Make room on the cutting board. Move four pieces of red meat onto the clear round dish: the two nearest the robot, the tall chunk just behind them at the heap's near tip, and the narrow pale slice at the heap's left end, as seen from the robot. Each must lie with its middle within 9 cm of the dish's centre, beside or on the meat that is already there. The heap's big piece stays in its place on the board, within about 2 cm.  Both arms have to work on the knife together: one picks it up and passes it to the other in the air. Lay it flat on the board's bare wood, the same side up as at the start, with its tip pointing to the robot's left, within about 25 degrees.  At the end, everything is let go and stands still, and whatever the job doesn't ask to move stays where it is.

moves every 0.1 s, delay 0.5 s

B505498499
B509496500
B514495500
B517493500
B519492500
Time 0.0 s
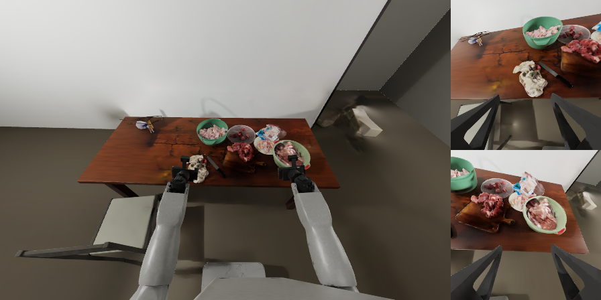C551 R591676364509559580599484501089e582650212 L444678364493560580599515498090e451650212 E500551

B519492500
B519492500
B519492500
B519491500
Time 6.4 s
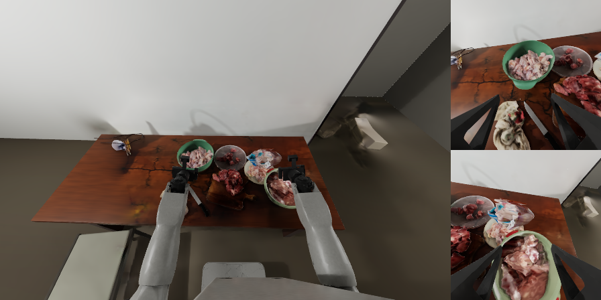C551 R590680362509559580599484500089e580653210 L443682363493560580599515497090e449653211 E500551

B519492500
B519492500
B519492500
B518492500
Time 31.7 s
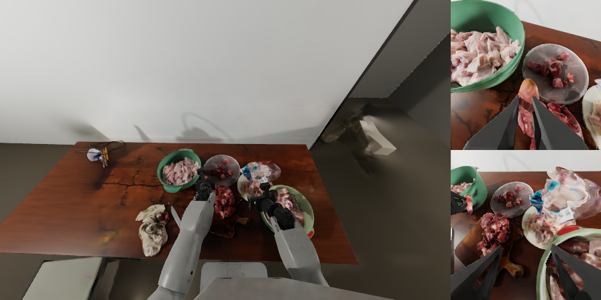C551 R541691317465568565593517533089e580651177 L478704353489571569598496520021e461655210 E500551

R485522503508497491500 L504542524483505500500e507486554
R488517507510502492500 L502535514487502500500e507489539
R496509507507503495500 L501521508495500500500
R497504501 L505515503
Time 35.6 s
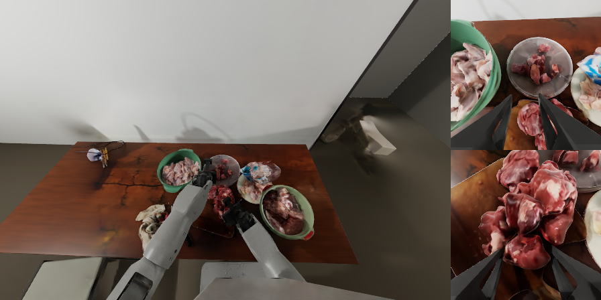C551 R510726312466582546580500559074e577655193 L479694354504575566600501493046e437650217 E500551

R500501501500500500495 L475504440506509499500e451461449
R500501501500500500505 L480505449505508499500e461466458
L483506457504507500500e469470467
L489506475501504501500
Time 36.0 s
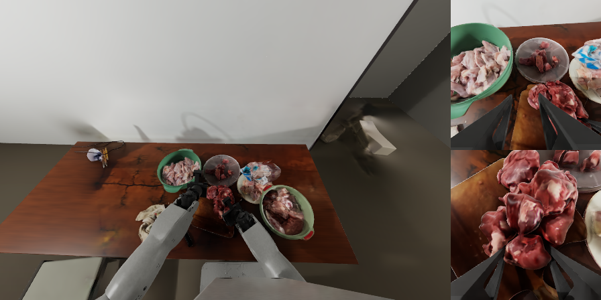C551 R510726312466582546580500559071e577655193 L469692335510568572599500486046e419643198 E500551

L496505490
hold
L500499502
hold
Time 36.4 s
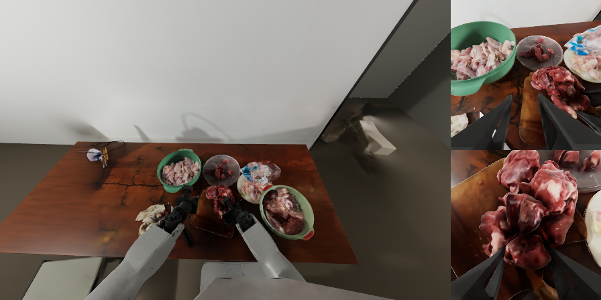C551 R510726312466582546580500559071e577655193 L462692318519562576597499477046e406633184 E500551

hold
hold
hold
hold
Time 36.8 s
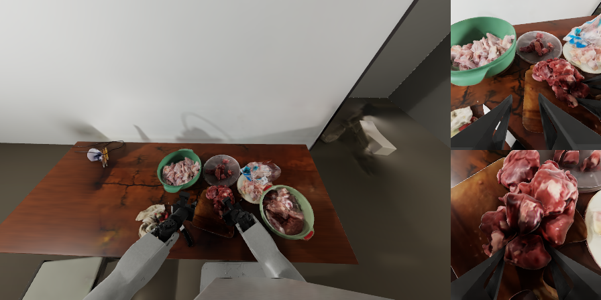C551 R510726312466582546580500559071e578655193 L461694315519563575597500476046e403630181 E500551

hold
R500491495500496501500 L511504493499498500500
R501481489500492502500 L521507487498495501500
R503466493507492504500 L539512476496492500500
R505459498514495506500 L551516469495490500500
R503455507517497509500 L554517466491490499517
R502475504510498505500 L538512476492494498517
R502473512510499505500 L534509480492495498509
R500479511508499504500 L519508485494496501500
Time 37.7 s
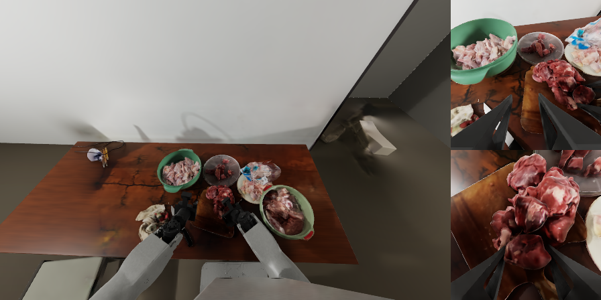C551 R510716311459578547575500566071e583654191 L469695311511564576599502484046e412634177 E500551

R500487532503504502500 L528512485491495499516e541514491
R502497553497508501500 L535518483488493499516e555517491
R501496571497510501500 L527523494491494499509e546516499
R497489576500510502500 L521526504495497499500e530513508
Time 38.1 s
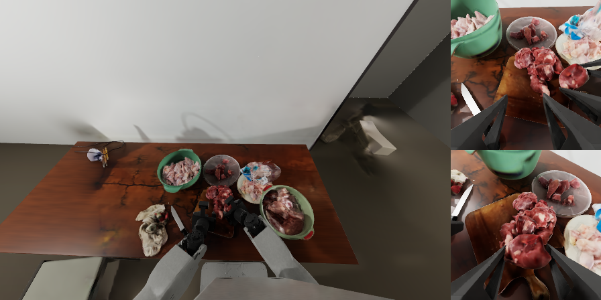C551 R511706313452567556573495568071e588653189 L482698302505571570600501493062e426640172 E500551

R496493572499509502500 L508517506
R497497568497509502500 L497505506
R498497569497509501500 L498501502
R498495571498509501500 L500502499
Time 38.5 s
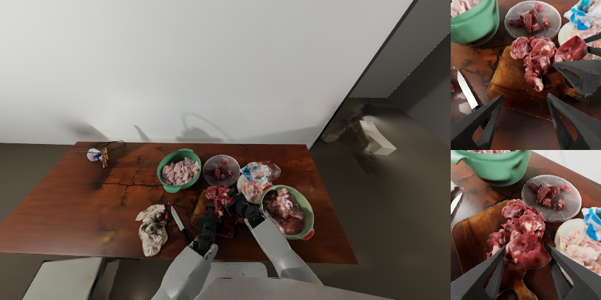C551 R513705329457568560579496561071e583654199 L492704297500579561600500500077e437644171 E500551

R496494572498509502500 L500502499
R497496571497510502500
R497512564494512500500e471475567
R496527557492515498500e468467570
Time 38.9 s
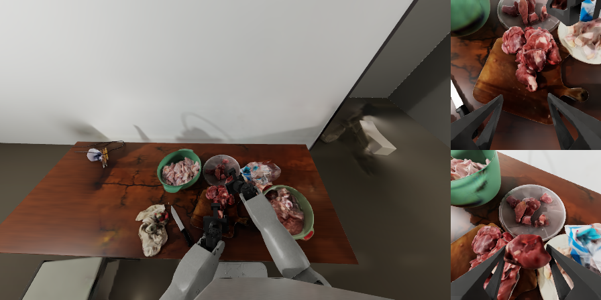C551 R514706356465570562587499550071e570654221 L494708299500580560600500500078e443647172 E500551

R496542537490515496500e469468560
R494549520489514495500e469467552
R493542508491510496500e476473540
R493532503494507498500e484478531
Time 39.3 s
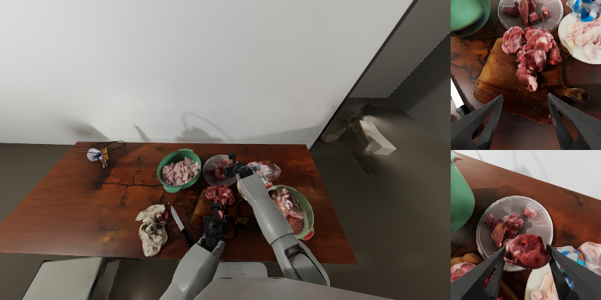C551 R516707381473573563593502538071e559648243 L494708299500580560600500500078e443647172 E500551

R495520503497503499500
R497515502
R499513497
R500512493
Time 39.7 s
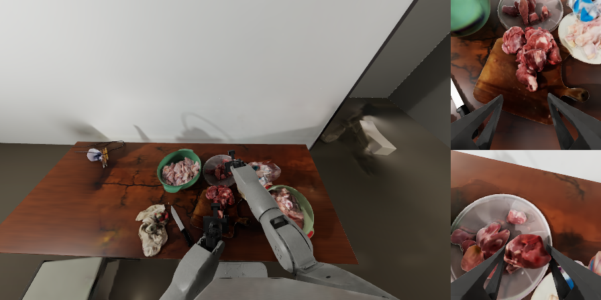C551 R516724389489582557598499520071e551637261 L494708299500580560600500500078e443647172 E500551

R500511492
R500510492
R501510492
R501510492
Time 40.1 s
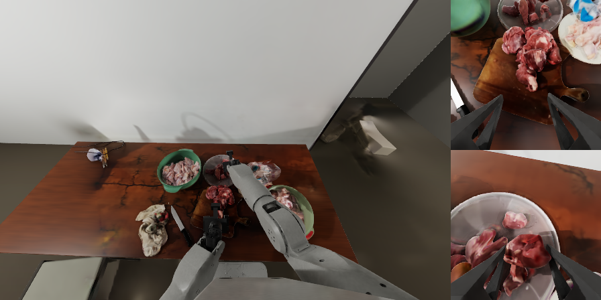C551 R515726393490581558598499518070e548632268 L494708299500580560600500500078e443647172 E500551

R501510491
R500509492
R501509493
R501508494
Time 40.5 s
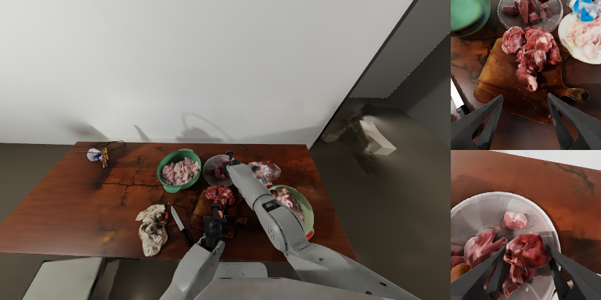C551 R515726393490581558598499518070e547631269 L494708299500580560600500500078e443647172 E500551

R500508494
R500506494499500500514 L500512507500501499500
R501505495 L500522515500502500500
R500504497499500500508 L498530523500503500500
R498498502 L497531528
R498492508 L497525524
R498490510e508501503 L498519519
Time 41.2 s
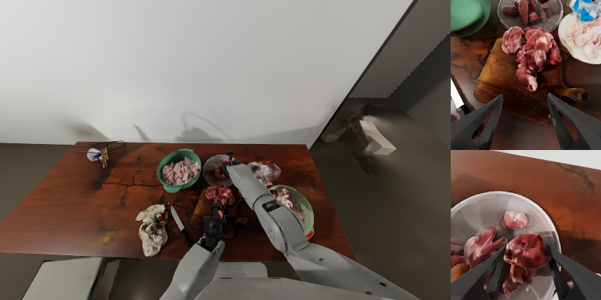C551 R515726392490581557598499518074e547632269 L495709299501580560600499500078e443647174 E500551

R498479505e515513490 L502515514
R502467503 L504514512
R506459496505500501500 L502508509501500500495
R507461485506500501500 L501503505501500500495
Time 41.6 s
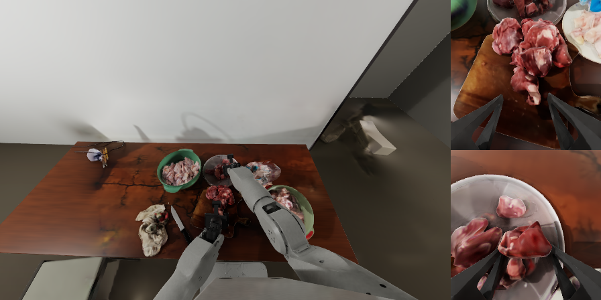C551 R516730388491584554598499518082e549633267 L493721308501580560600500497078e443650182 E500551

R512458472510500502500 L502500502501500500490
R517455464513500502500e540534437 L502500501500500500490
R523455454516498502500e553532431 L501500501500500499490
R529455447517495503500e561528426 L501501501500500499490
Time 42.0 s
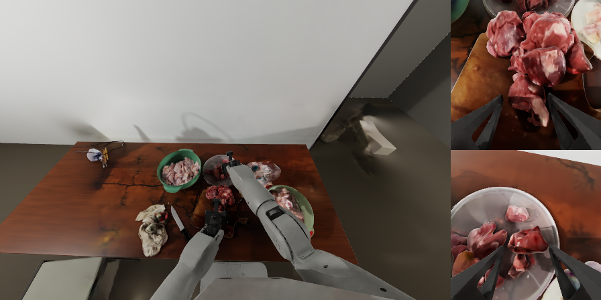C551 R514720388490583555598499519082e553639260 L494726311501580560600500497076e444651186 E500551

R535462439516489504500e577520426 L501501501500500500490
R539469431515483505500e591511426 L500501501500500500490
R542472427515479506500e602501428 L500501501500500500490
R542475426514478506500e601493432 L500501501500500500490
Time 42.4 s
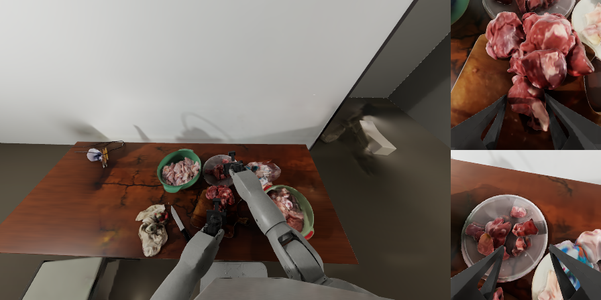C551 R517706376487575565598500520082e564649241 L494726312502580560600500497061e445651187 E500551

R534478436512480505500e586489444 L500501500500500500490
R532479436512480505500e583483446 L500501500500500500490
R531480435512480505500e581478449 L500502500500500500495
R527483445510482504500e568478458 L500502500500500500495
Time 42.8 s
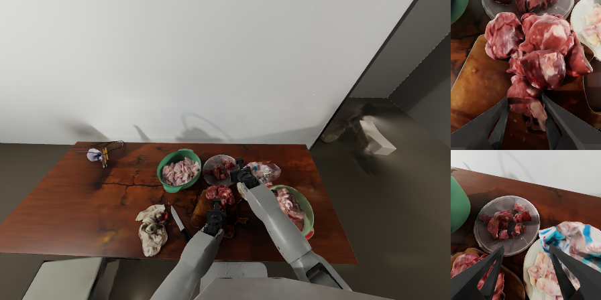C551 R528699360477565572595500530082e584654222 L494726312502580560600500497051e445651187 E500551

R523486454508485503500e555479466 L500501500500500500495
R515490472505491501500e534486480 L500501500500500500505
R508494492503498500500
R498492504
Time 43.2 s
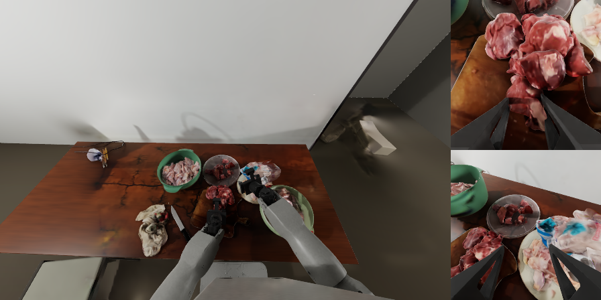C551 R537694341458555572587501549082e608650206 L494726312502580560600500497049e445651187 E500551

R494489506503500501500
R495491505
R496491504
R497493504
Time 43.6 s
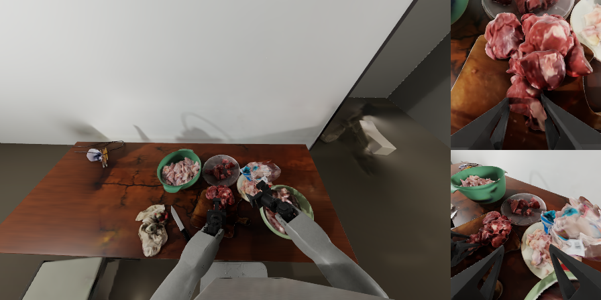C551 R544694331451552569581500558082e620645198 L494726312502580560600500497050e445651187 E500551

R499497503
hold
hold
hold
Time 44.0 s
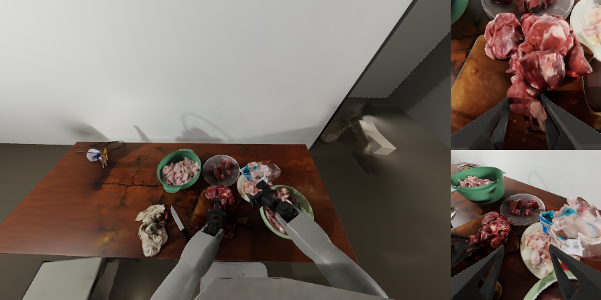C551 R543692331450551570581500558082e620645198 L494726312502580560600500497050e445651187 E500551

hold
L500491495
L501480490
L501467491506500500500
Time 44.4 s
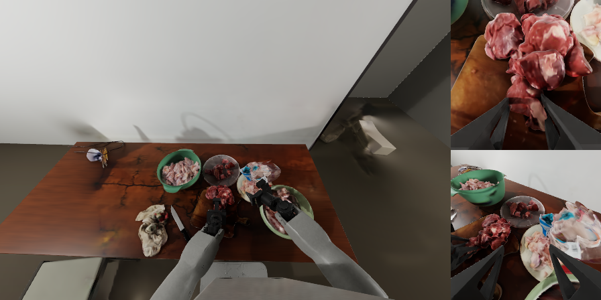C551 R542691332450550571581499558082e620646198 L494726312502580560600500497050e444651186 E500551

L500462492510500501500
L496457507513501503500
L496453521513501502500
R491504493497503499500 L496470545508501501500
R482506487494506497500 L495486563502501501500
R465508476489509495500 L493495575e519515560
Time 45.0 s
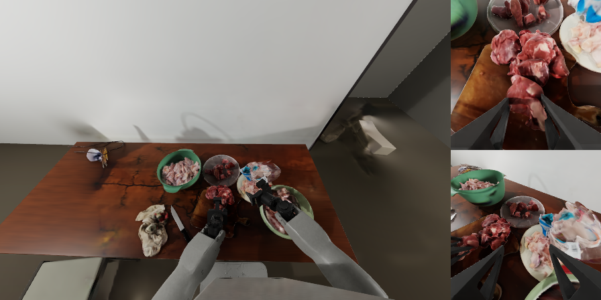C551 R542691332450550571581499558082e619646198 L495713310502575566600500498050e443650184 E500551

R455512468486512494500 L497494577499500500500e522513563
R447512463482512494496 L501495575
R442513461478511493500 L501496574498501499500
R441514460473509492490e435514503 L498497577e514499571
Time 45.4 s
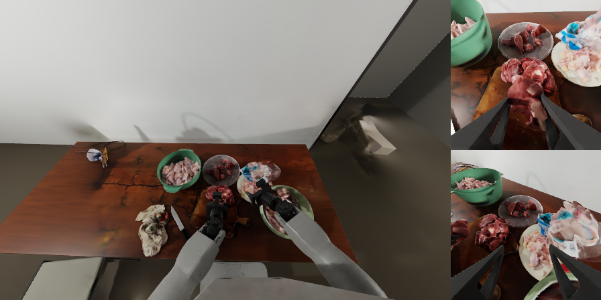C551 R541691332456553572585498553082e615647197 L494703322502569572600502495050e442650189 E500551

R437514457469508490491e483509555 L498497580498501500500e514494575
R443515472481501496491e510504561 L497498583498501500500e515489579
R464520488491497496500e525501558 L498500586497501500500e517483583
R489526501501496497500e536497549 L499514570494501500500e518482574
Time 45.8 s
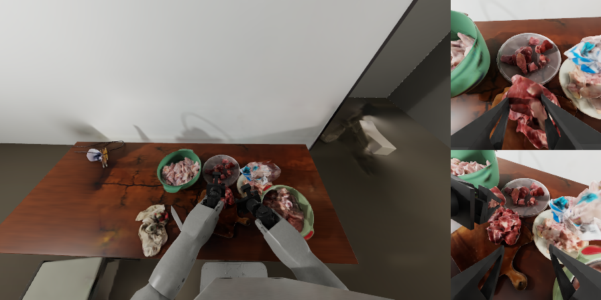C551 R525696319472571564591499541078e599652194 L494702348502571571600502495050e448653211 E500551

R498525508508494501500e538494535 L499528556491501499500e519481567
R507516508506496500500 L499531536491500499500e516485549
R511507506 L499529519493500500500e512490532
R503502502 L500522507497500500500
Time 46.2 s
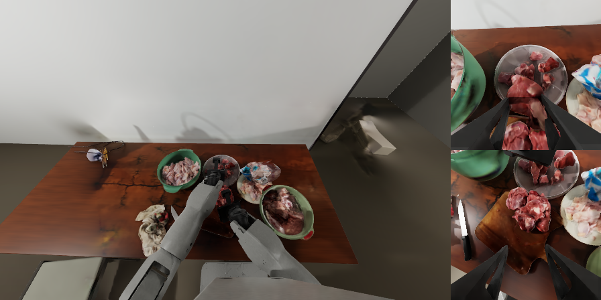C551 R505700308477585547593505536066e592654201 L493703371503573569600502494050e453651233 E500551

R497499500e505500508 L501518500
R498501499e506499508 L500513499
L499506499
R504502502 L500500501501500500505
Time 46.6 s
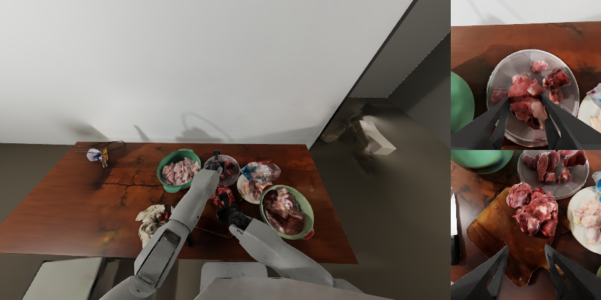C551 R506707311476582552591502540066e601652212 L493714386504579561600500493051e458646250 E500551

R502503499
R499503498
R500502499
hold
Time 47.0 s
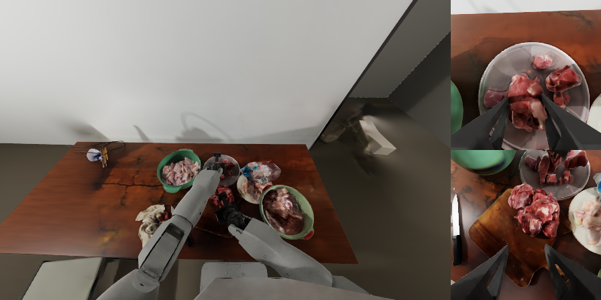C551 R504706310474582551591503541066e601652213 L493718384504580560600500493051e459646252 E500551

hold
hold
hold
hold
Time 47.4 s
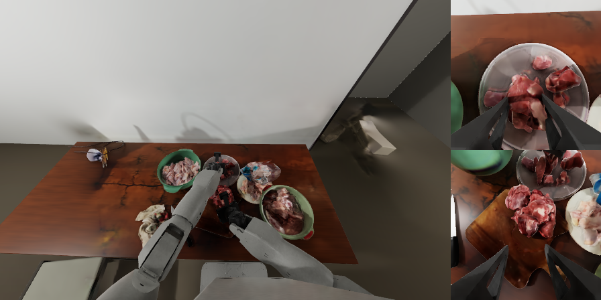C551 R505706310475582551591502541066e602652214 L493718385504580560600500493052e459646252 E500551

L500501500500500500514
L500501500500500500505
L500501500500500500511
L499502500499500500507
Re504500505 L499502500499500500506
Re504500505
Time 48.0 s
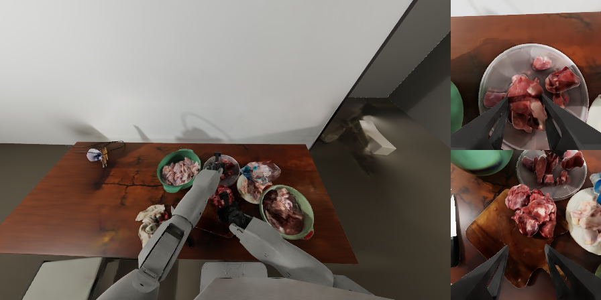C551 R505706310475582551591502541066e602652214 L493718385504580560600500493056e459646252 E500551

L499489497
L500477494
L497467487503500500500
R499501499 L490469478504500501500
